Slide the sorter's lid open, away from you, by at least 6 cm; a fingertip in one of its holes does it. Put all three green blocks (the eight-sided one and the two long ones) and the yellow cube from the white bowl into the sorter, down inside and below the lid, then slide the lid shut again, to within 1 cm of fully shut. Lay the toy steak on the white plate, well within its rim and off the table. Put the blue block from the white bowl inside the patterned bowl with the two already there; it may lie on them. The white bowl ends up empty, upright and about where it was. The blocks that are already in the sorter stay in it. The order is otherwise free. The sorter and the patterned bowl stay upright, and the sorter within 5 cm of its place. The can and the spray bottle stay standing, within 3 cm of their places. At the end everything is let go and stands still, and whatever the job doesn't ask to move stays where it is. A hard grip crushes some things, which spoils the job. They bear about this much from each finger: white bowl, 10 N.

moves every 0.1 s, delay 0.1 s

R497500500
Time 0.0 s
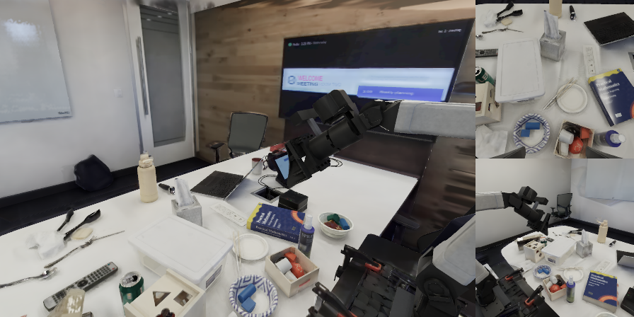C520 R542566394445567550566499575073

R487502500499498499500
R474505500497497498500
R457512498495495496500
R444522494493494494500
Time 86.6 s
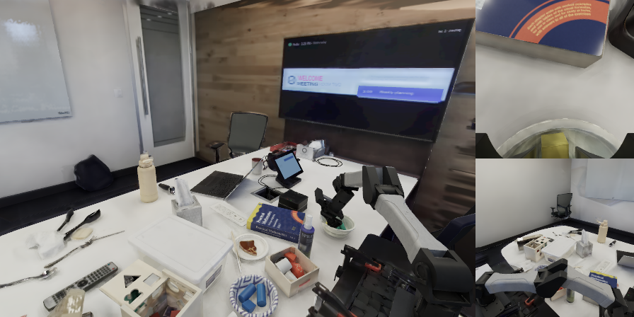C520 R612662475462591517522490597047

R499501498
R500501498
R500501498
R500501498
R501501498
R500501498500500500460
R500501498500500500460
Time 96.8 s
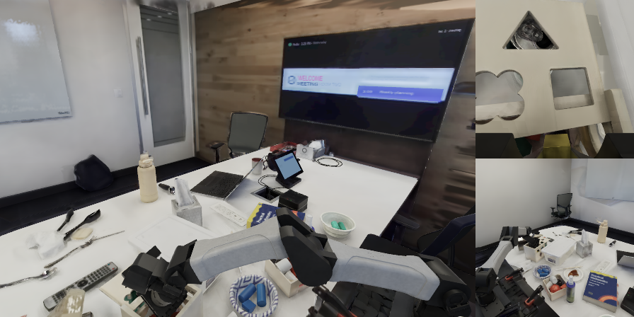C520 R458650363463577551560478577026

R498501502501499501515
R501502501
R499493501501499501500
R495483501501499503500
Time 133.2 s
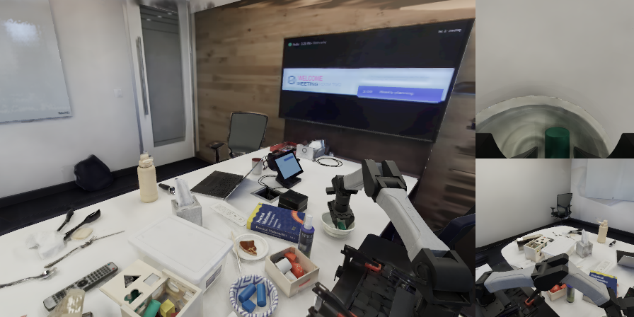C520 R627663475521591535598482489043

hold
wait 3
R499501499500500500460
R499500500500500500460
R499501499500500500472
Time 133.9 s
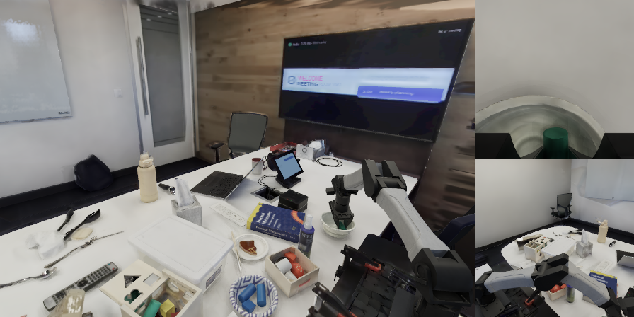C520 R627663475521591535598482489027

R499501499500500501476
R500495502501500500476
R500489505502500500476
R498478507503500501490
R498467508504500502490
R495454509504500503490
R493440510505500505490
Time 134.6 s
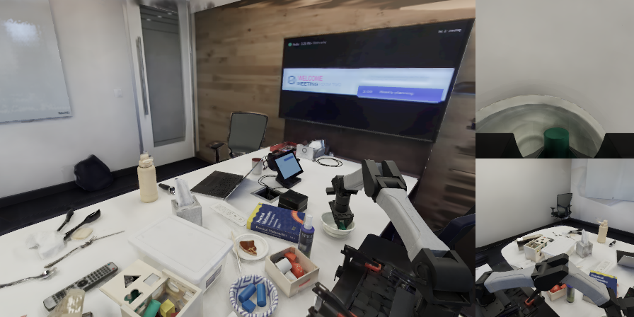C520 R627663474521592534598482489026

R493427513507500504490
R494419515509500503490
R496419513509501503490
R497425509508501503490
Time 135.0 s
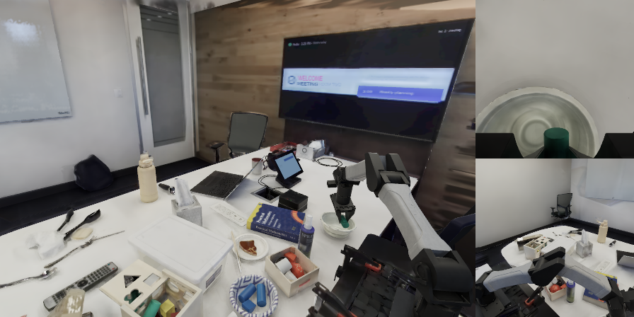C520 R626650474519592533598483490026

R496429506508501502490
R496430506508501502490
R497441506508501502490
R497453507507501502490
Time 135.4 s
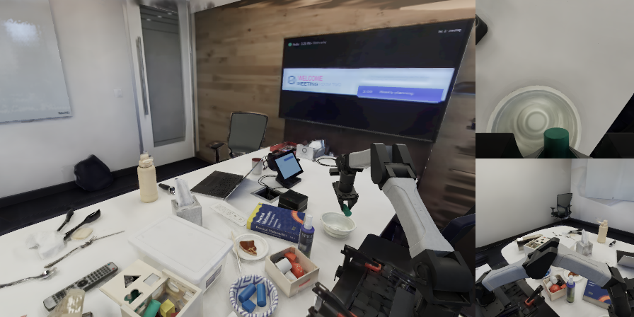C520 R626636474519592535598484489026

R496464507507501502490
R496470506506500502490
R497470507506501502490
R497470507506501502490
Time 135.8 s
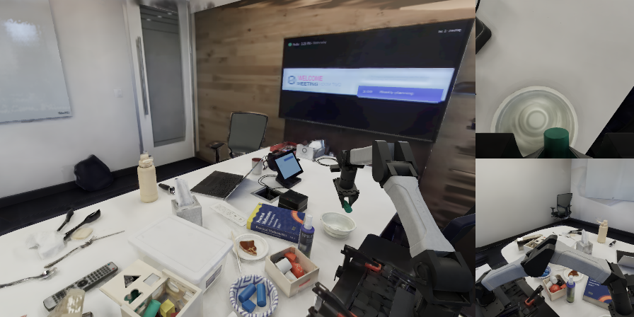C520 R626633474519592536598484489026

R497470507506501502490
R497471507506500502490
R498476506505500501490
R499487503
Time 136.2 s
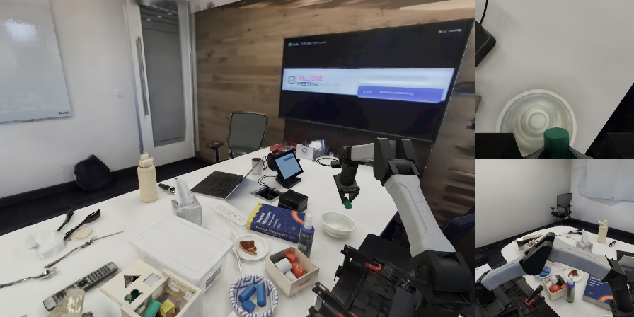C520 R626628475518590539598485488026

hold
R500507498
R500507498
R500507498
R500507498
R500506498
R500507498
R500507498
R500506499
R500506498
R496506499
R482505502499497501490
R463504504499494502490
R437503507500489503490
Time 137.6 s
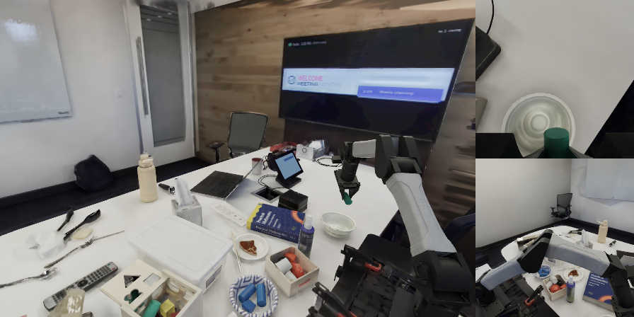C520 R624624476518589541598486488026

R410500509502485504490
R389497506503482506490
R374494499503480507490
R364493489503478508490
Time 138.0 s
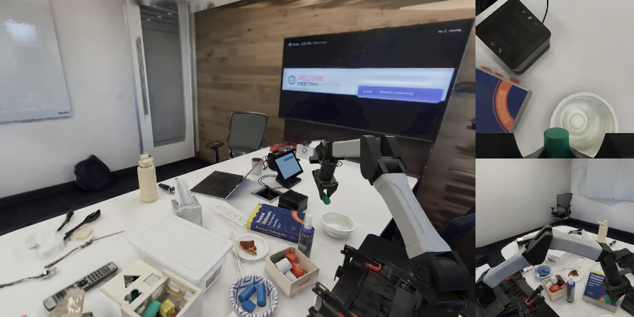C520 R596625476508590543599489505026

R356493475502477509490
R351494459500475510490
R400497469500484507490
R400496458499483508490
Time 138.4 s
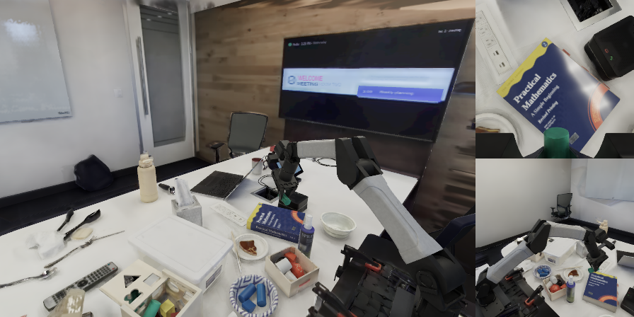C520 R548622466487589543594497534026

R394495443499482508490
R378492421498478508490
R406494436498483507490
R403493420497480508490
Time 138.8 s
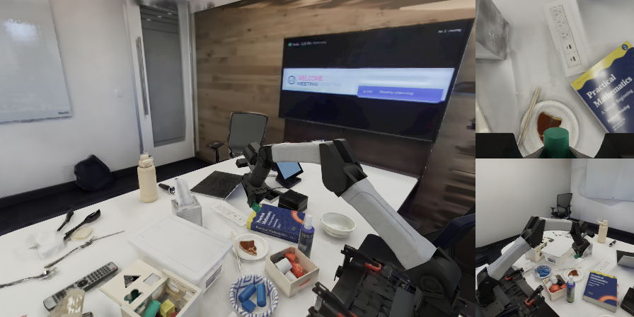C520 R514620446473589538584503554026

R408494408496480507490
R409491394496479507490
R435493422497485506490
R439494409496483506490
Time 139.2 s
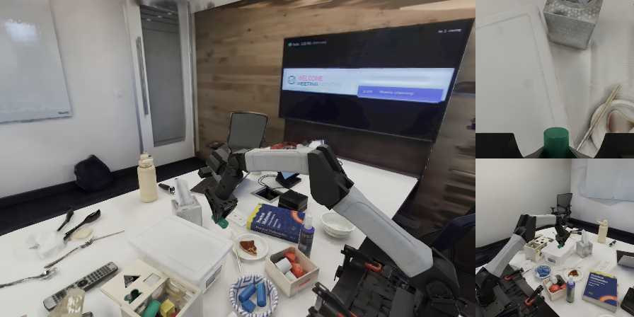C520 R484618415460588526568510572026

R446495403495483505490
R450493396496482505490
R455492391495482505490
R463492393495482505490
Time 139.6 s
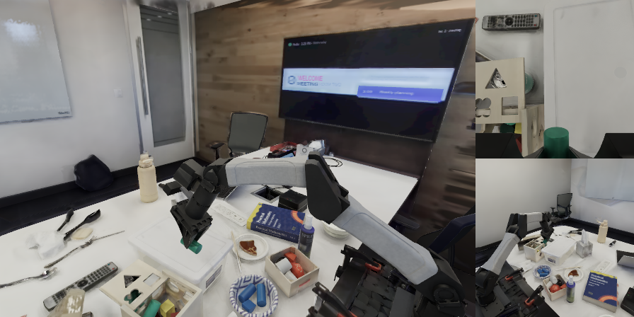C520 R467616382452587513551516584025

R474494412495486504490
R483495438496491503490
R489495467497496503490
R493497490
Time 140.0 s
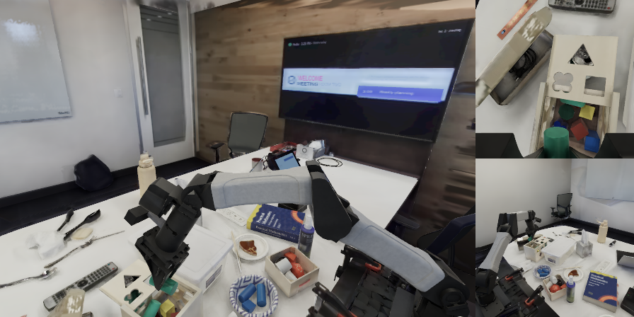C520 R459615351449586499534522591025

R495499500
R495499502
R495499502
R495499502
R495499502
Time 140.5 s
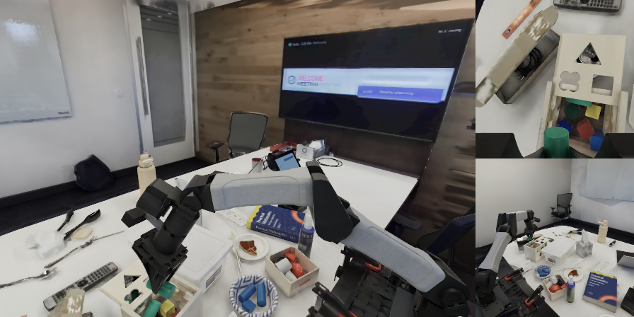C520 R458614349448586498534523591025

R496499502
R498500502
hold
hold
